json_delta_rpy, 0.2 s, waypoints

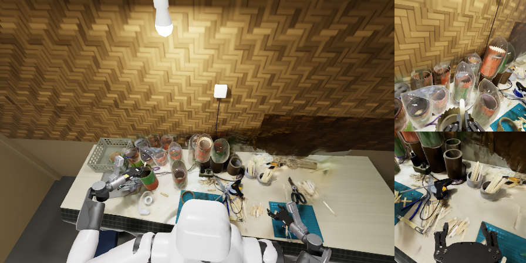R 253 -419 173, 74 33 -59, 38 -92 -4, 70. L 416 386 299, 73 -53 -42, -53 -84 13, 8. Camera -62 32 1240, 64 3 -77, 5 -100 0

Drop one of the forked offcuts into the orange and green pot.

{"left": {"position": {"x": 3.3, "y": 6.5, "z": -2.6}, "rotation": {"roll": 0.0, "pitch": -0.4, "yaw": 0.4}, "grip": 0.00}}
